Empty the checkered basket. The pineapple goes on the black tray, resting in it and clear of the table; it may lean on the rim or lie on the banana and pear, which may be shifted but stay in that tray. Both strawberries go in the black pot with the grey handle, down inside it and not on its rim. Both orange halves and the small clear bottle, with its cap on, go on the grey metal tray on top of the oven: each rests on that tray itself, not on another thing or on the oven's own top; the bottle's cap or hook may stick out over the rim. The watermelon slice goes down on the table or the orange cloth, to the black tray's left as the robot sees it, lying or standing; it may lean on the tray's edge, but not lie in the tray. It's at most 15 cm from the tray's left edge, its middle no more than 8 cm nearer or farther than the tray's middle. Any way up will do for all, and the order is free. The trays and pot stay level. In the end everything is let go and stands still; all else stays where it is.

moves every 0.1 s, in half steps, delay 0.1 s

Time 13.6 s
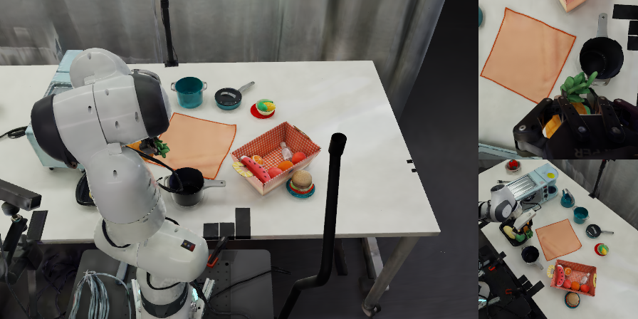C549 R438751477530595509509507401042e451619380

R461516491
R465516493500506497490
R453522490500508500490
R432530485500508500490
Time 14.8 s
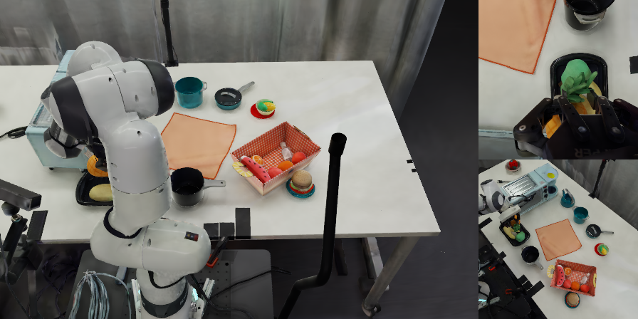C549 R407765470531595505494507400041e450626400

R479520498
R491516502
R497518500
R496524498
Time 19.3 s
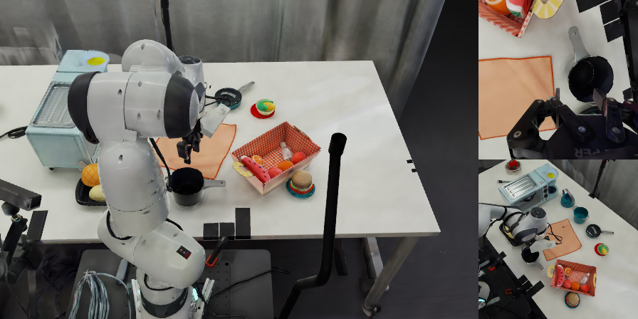C549 R475757476492599487462485409062e464621389

R539498506496506508500
R548496504496508508500
R574498505496510511500
R552502506497506510500
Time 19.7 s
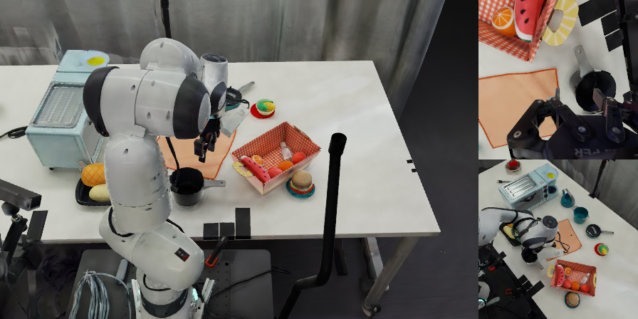C549 R486757476487598485458481412062e468622391

R542500506499504508500
R549494506497506510500
R572496507496510511500
R550500508497506510500
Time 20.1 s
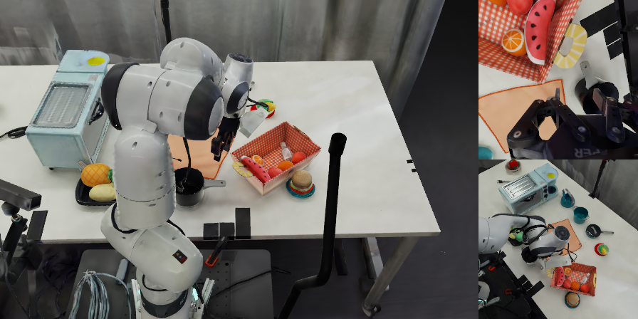C549 R498756477480597484454476414062e474625395

R540500508499504508500
R549496506497508510500
R575496507496510511500
R550500508497506510500
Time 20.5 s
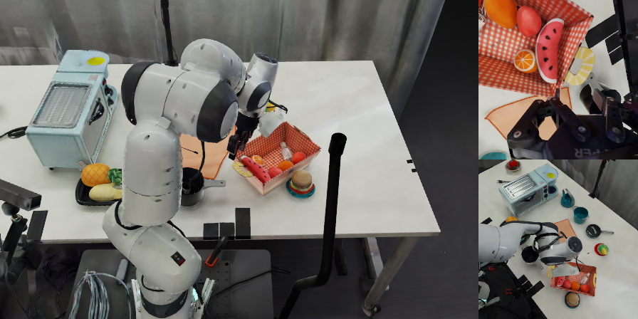C549 R510757478473595483451472417062e481628398

R539498509498504507500
R548494507497506510500
R568496507496508511500
R555500507497506510500e529526523
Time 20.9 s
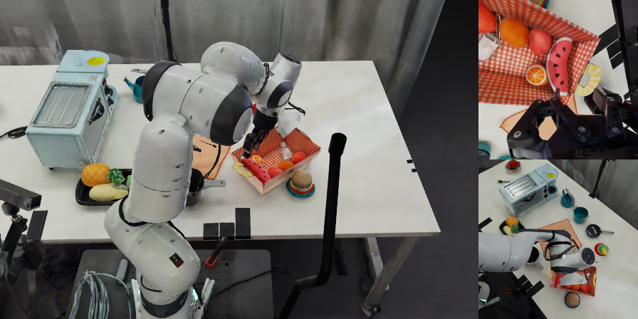C549 R521757479467593482449467420062e488632402

R530496507498504507500e513518518
R520492507499504506500
R528496504499504506500
R527500503499504506500
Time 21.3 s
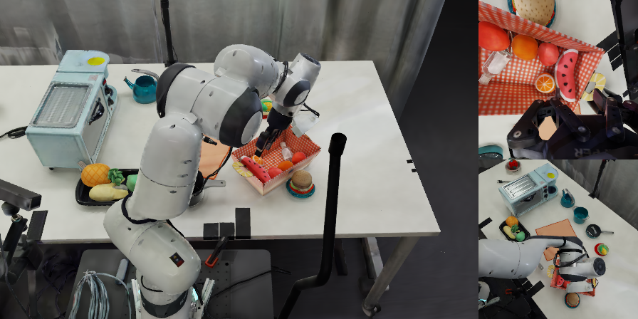C549 R528757480463591482448464422062e493636405

R516498505
R511494504
R511496502500502503500
R513498501
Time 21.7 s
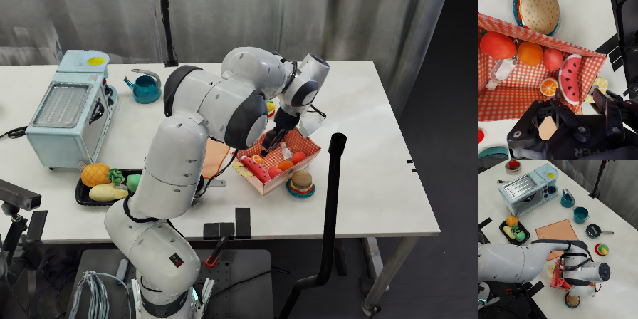C549 R531757480462591482448463423062e495639406

R515498504499502506500
R510496503
R504496502
hold
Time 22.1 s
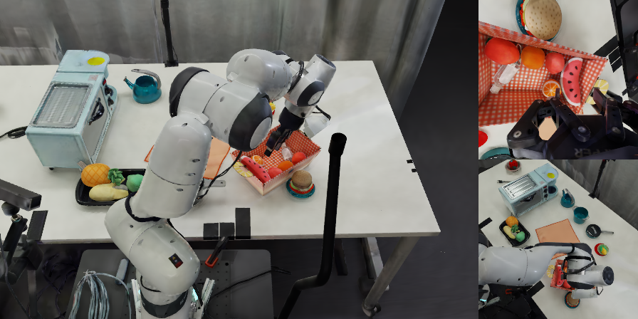C549 R533757481460590482448462424062e497640407

R497498500
R498496501
R498496501
hold
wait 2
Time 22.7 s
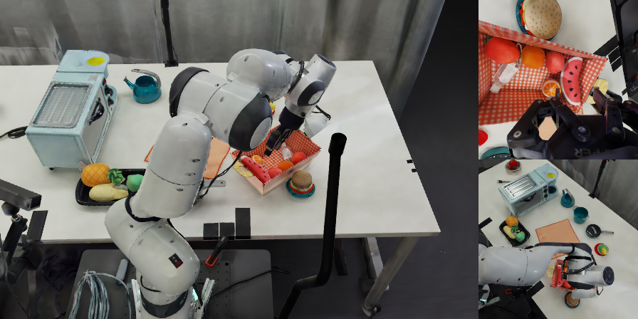C549 R533757481460590482447461424062e497641407

hold
R489528498500504500500
R479556495499506498500
R485550496
R486544498
R488536497
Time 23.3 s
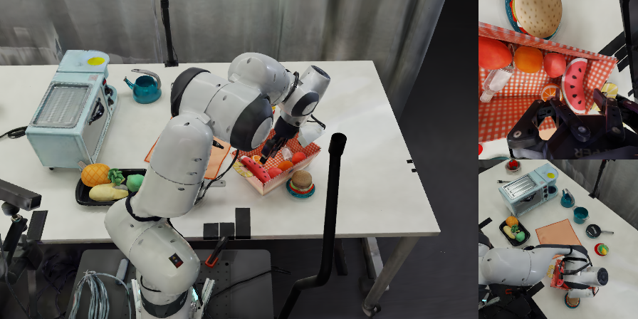C549 R530765480460590483446461425062e498642408

R481548491
R486538498
R492524499
R493520498
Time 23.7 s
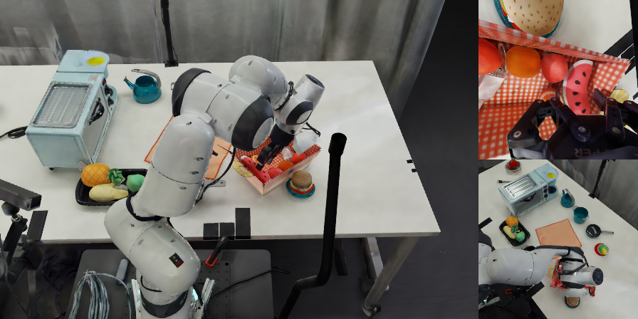C549 R527772479460590483446461426062e498643409

R490524497
R493520500
R496514501
R496516498
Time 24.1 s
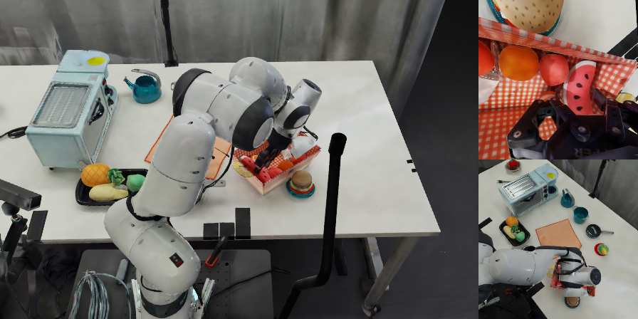C549 R525776478460590483446461426062e498644410

R494518499
R494516499
R496510501
R498506501
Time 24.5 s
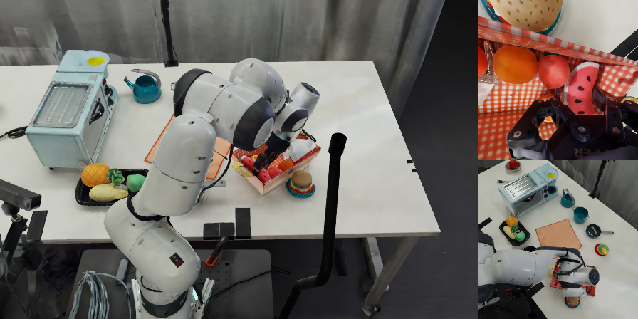C549 R524779477460590483446461426062e499644410

hold
hold
hold
R501502502500500500460
R501502502500500500460
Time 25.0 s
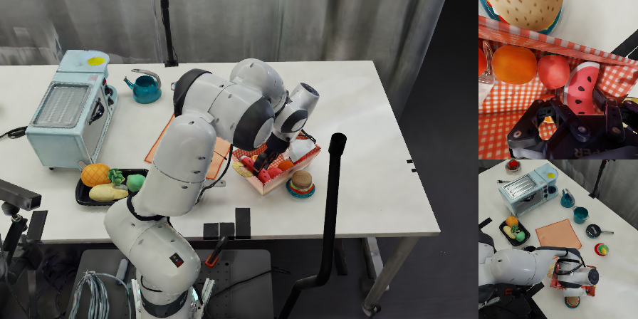C549 R524779477460590483446461426059e499644411

R501500502500500500460
R500500500500500500460
R501500502500500500460
R501500502500500500460
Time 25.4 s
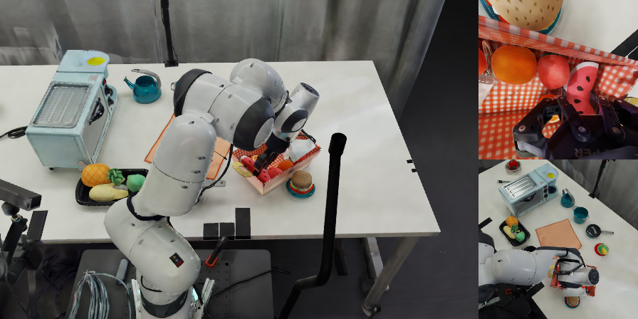C549 R524779477460590483446461426043e498644410

R503460500500500500460
R504422502
R489386498
R472384493
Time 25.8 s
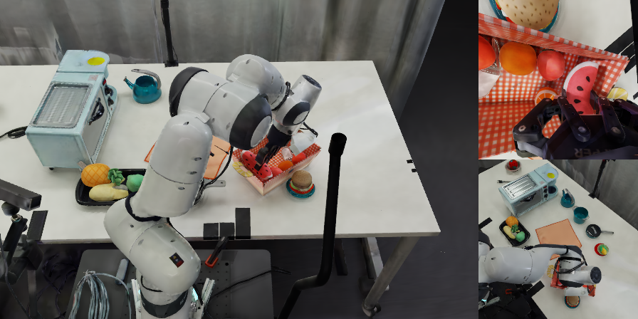C549 R524765478460590483446462425043e494639407

R449400488
R436406487
R421418487
R412426485
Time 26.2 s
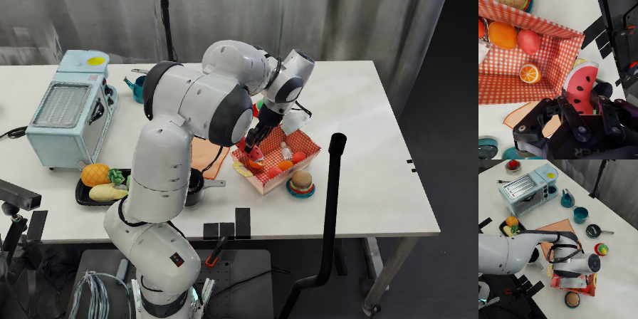C549 R509744477460590483446462425043e483628397

R418454483
R429472485
R435482486
R458486491
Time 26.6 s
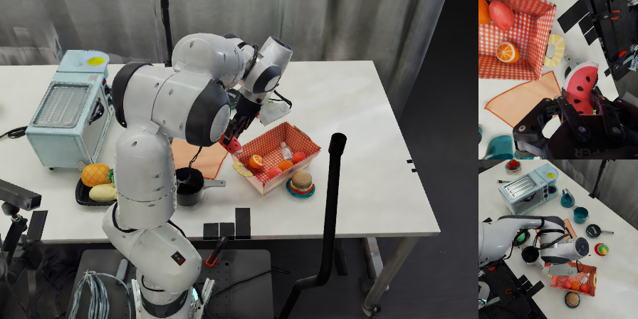C549 R496738475459590483446461425043e475624392

R453490490
R442496488
R425498486
R450494490
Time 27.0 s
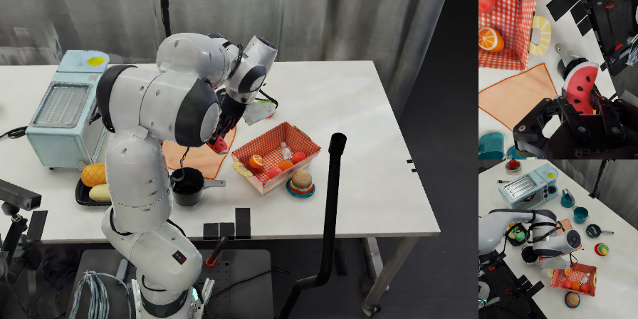C549 R484737474460590483446461425043e470622388

R456496490
R444502489
R425502486
R449498488
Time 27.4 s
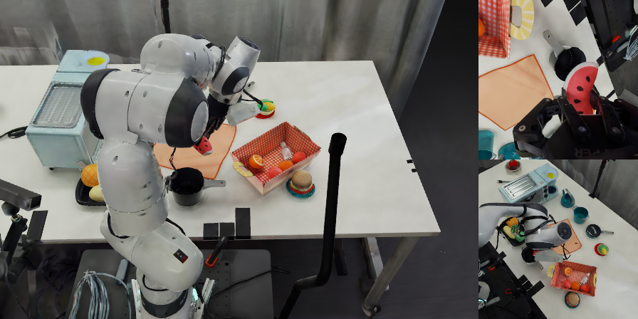C549 R472736473460590482446461425043e465620385

R457498489
R446500490
R425500486
R449498488
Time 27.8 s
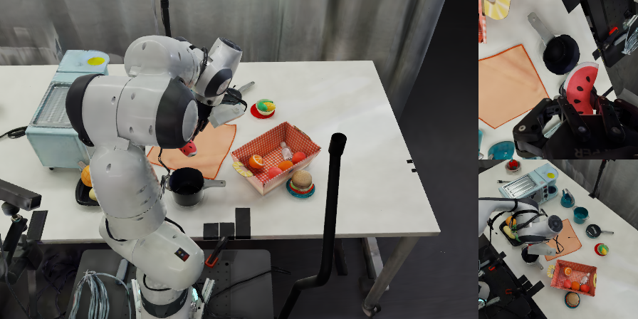C549 R460736472459590483446461425043e461619382

R457498489
R447502489
R426502487
R450500490
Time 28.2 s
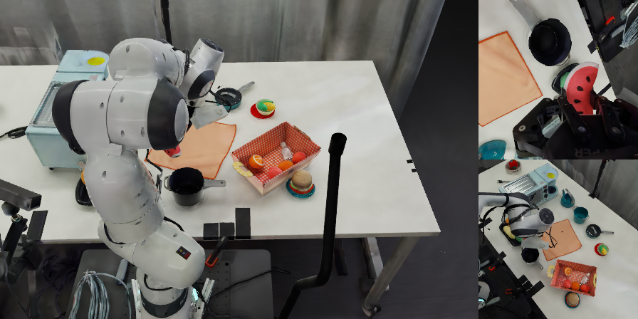C549 R448736470459590483446461425043e457619379

R457498489
R447500489
R425500486
R450500490
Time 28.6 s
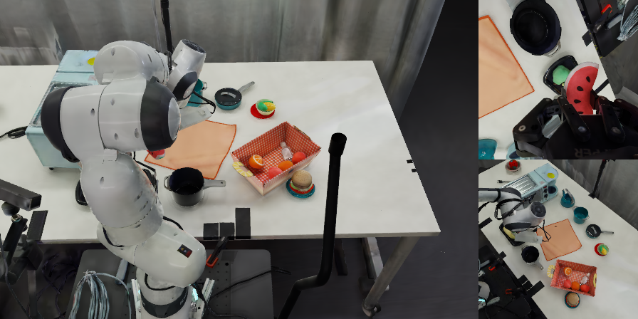C549 R436736469459590483446461425043e454618376

R457500489
R447502489
R426502487
R453500490
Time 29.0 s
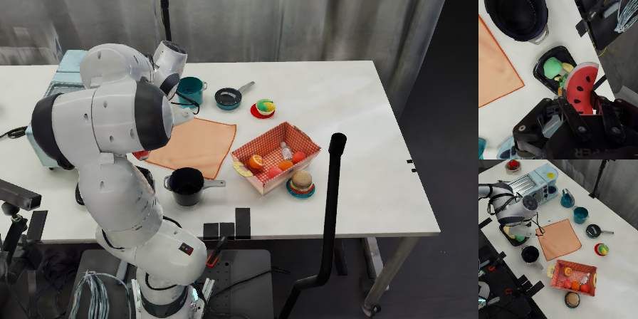C549 R424736467459590483446461425043e452618374

R460500490
R447502489
R425504486
R451504491
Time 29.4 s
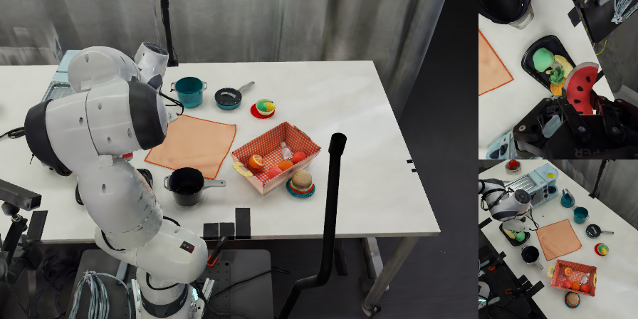C549 R412736466460590483446461425042e450618373

R461506494
R450512492
R427516489
R451510491
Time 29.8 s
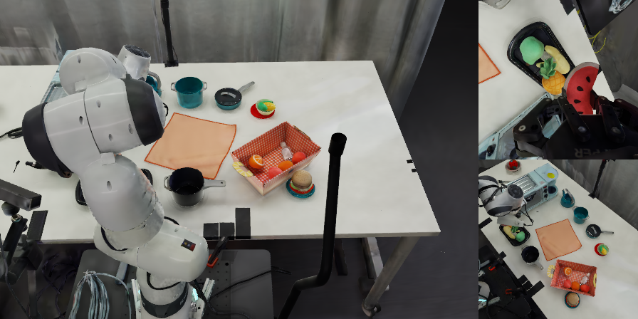C549 R401738464460590483446461425042e449619374

R461514494
R451522494
R430530489
R455518493
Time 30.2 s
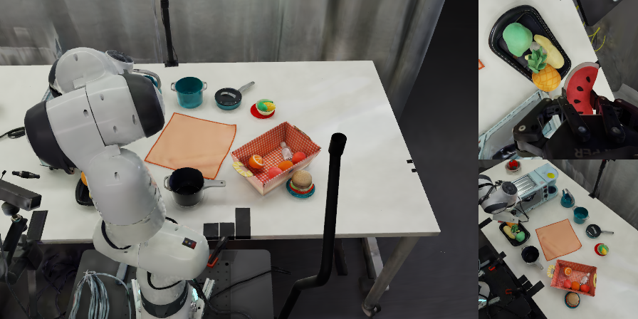C549 R389742463459590483446461425042e449619378

R465522496
R456532495
R438544491
R461528494
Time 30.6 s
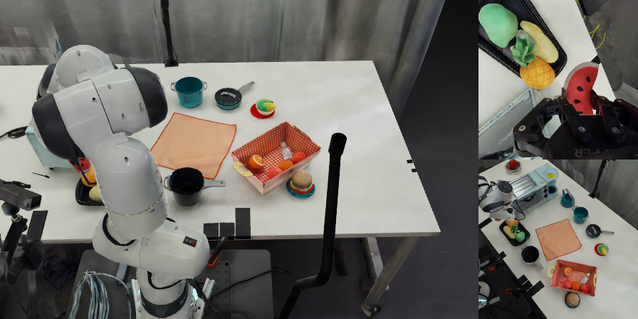C549 R378748462459590483446461426042e449621386

R469528495
R461536494
R441550491
R463534497
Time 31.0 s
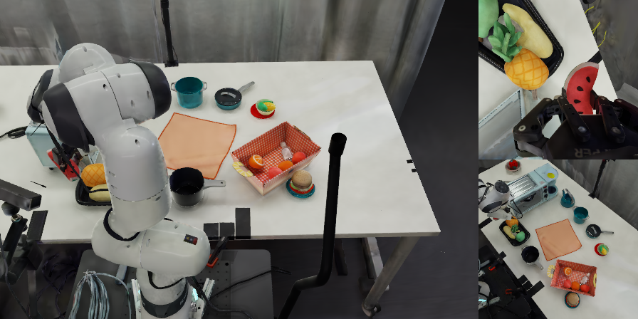C549 R370755460459590483446461426042e449624394

R469528498e488516531
R462534496e482520536
R440548489
R465536496
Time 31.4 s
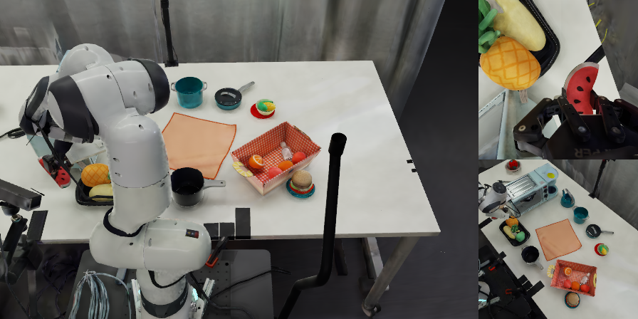C549 R361763459459590483446461426042e447628403

R474532502
R469534498
R457544492
R472536496
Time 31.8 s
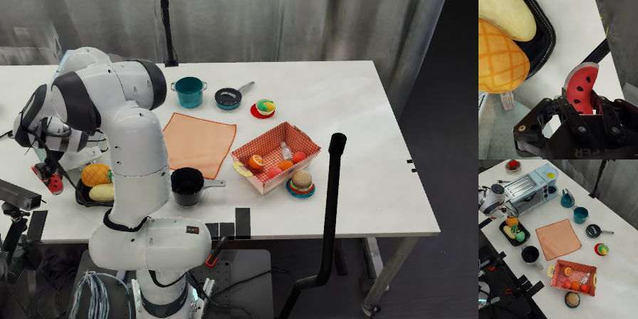C549 R353772458459590483446461426042e444634412

R490524503
R494522502
R494524499
R494520499
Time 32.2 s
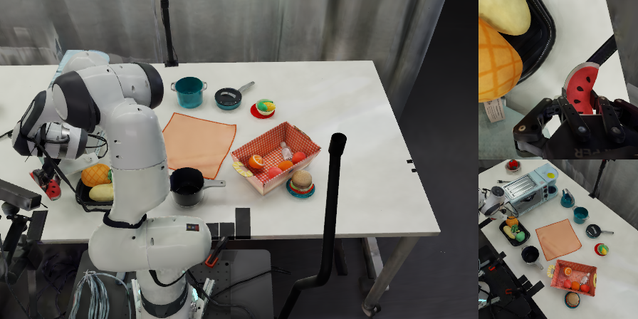C549 R352775459459590483445462426042e442637415

R500500500500500500490
hold
hold
hold
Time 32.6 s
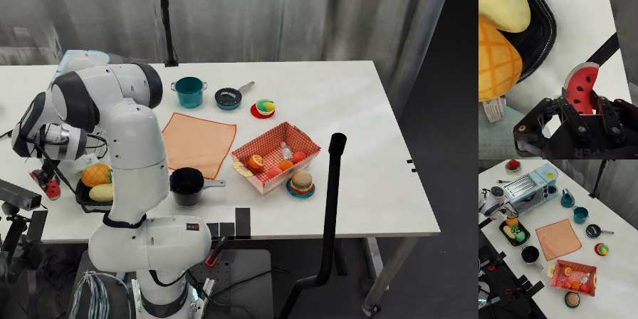C549 R352776459459590484445462426042e442637415

R500498473
R497496455
R497496455
R495498469502500499490
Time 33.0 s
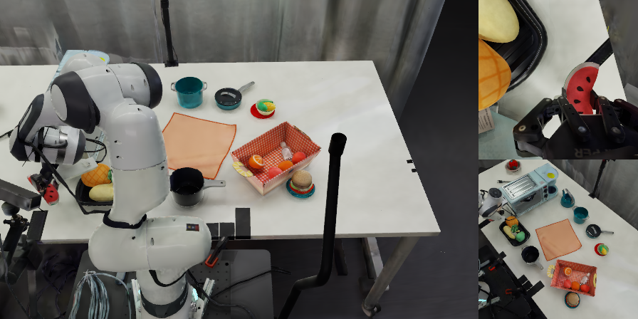C549 R351775453459590483445461426042e442637414

R497504475
R497508472499500498490
R496510481
R497512492
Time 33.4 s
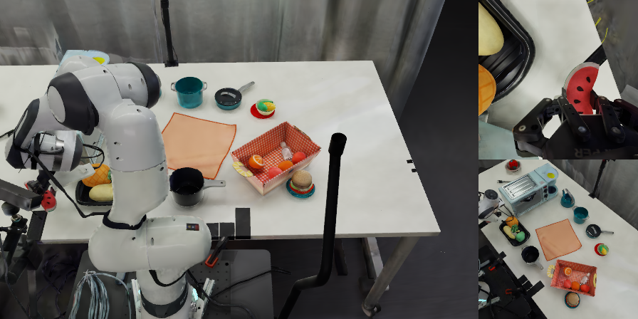C549 R351777448460590482445461426042e441636413

R498514497
R496514495
R496514495
R496514495
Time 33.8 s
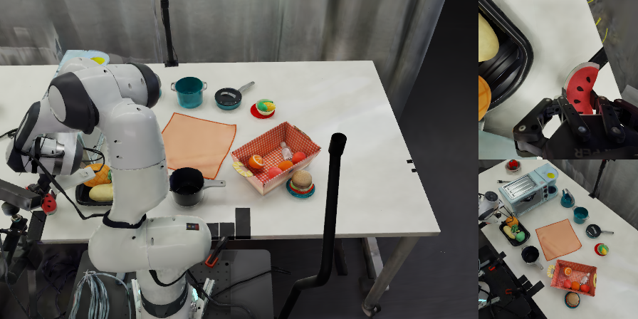C549 R351780447460590482445461426042e440637415

R499508498
hold
hold
hold
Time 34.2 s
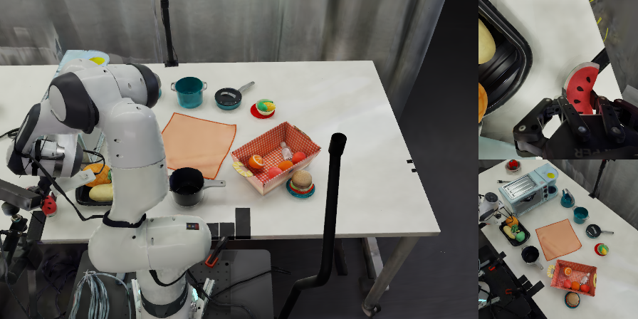C549 R350781447460590482445461426042e440638415

hold
R499498498500500500524
R500500500500500500524
R502500499500500500524
R502500499500500500518
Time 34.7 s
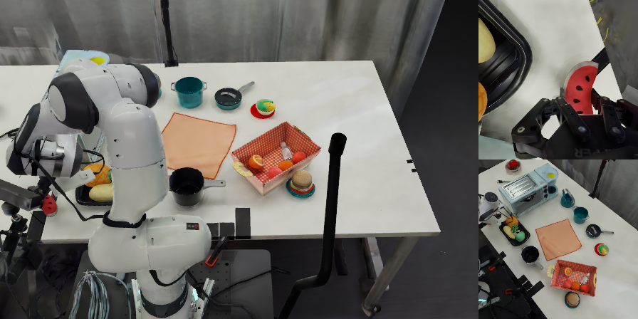C549 R350781447460590482445461426057e441637414

R519466506500500500509
R538432514
R566412516500504493500
R579420513498510487500
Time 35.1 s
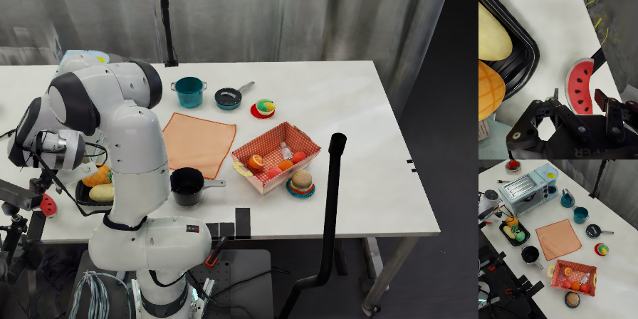C549 R358769450462591483443463427066e444631405

R586436512500514483500
R589440514500514483500
R581456512499512486500
R570468511499510488500
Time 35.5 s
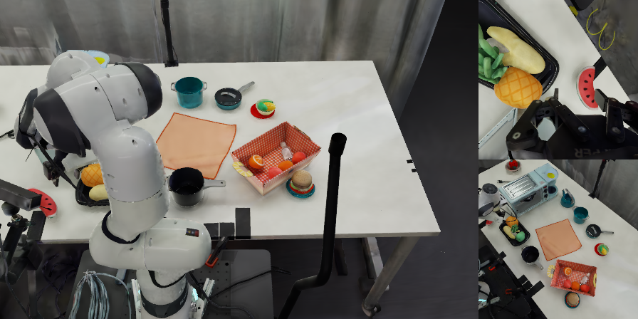C549 R376757453471595487432470433066e447622387

R563476511499510488500
R542484506500506493500
R542486506500506493500
R553488508498508491500
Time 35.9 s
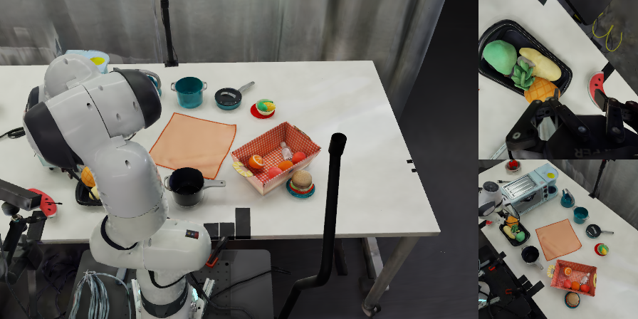C549 R388753456477597489425475438066e447619378

R575484514499510488500
R545486507500506493500
R541494505500504493500
R556498508500508490500
